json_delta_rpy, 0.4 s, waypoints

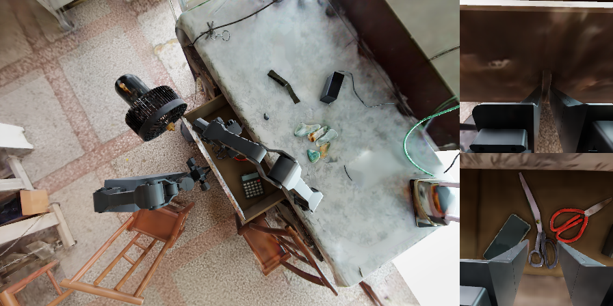R 268 -83 199, 17 -27 -95, -84 -55 0, 36. L 118 27 90, 43 -72 -54, -85 -52 1, 7. Camera 133 -78 937, 8 -1 -100, 1 -100 1

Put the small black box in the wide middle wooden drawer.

{"right": {"position": {"x": 10.1, "y": -24.6, "z": 118.7}, "rotation": {"roll": 0.6, "pitch": 0.9, "yaw": 1.9}, "grip": 0.81}, "left": {"position": {"x": 0.2, "y": 1.8, "z": -1.9}, "rotation": {"roll": 0.6, "pitch": 0.2, "yaw": 0.0}, "grip": 0.00}}
